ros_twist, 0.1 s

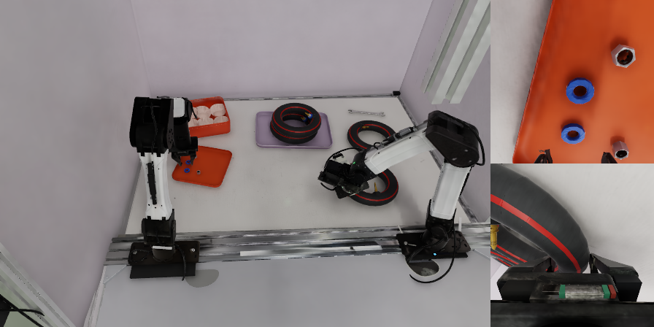R 229 -199 29, 63 -22 -74, -12 92 -38, 44. L 348 359 43, 0 0 -100, 6 -100 0, 32. Camera -560 187 939, 71 -3 -71, -4 -100 0

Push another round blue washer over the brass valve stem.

right_twist: {linear: {x: 0.002, y: -0.001, z: 0.060}, angular: {x: 0.09, y: -0.09, z: -0.09}}
right_gripper: {position: 0.034}
left_twist: {linear: {x: 0.000, y: 0.003, z: -0.028}, angular: {x: 0.00, y: 0.00, z: 0.00}}
left_gripper: {position: 0.033}
